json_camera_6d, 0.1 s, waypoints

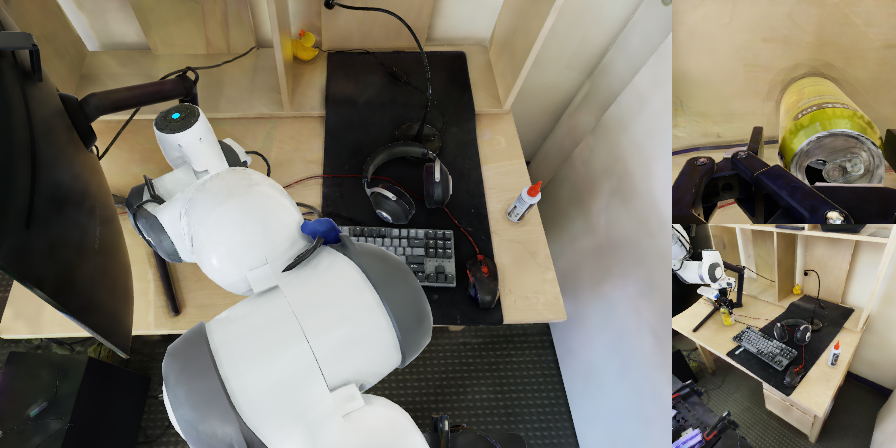R -239 -3 952, -1 45 89, -100 0 -1, 87. Camera 936, 0 -45 -89
{"arm": {"position": [-0.239, -0.003, 0.952], "rotation": [0.003, 0.892, -0.451, -1.000, 0.000, -0.008], "gripper": 0.087}}

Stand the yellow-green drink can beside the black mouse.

{"arm": {"position": [-0.241, -0.006, 0.952], "rotation": [0.000, 0.895, -0.446, -1.000, -0.001, -0.002], "gripper": 0.066}}
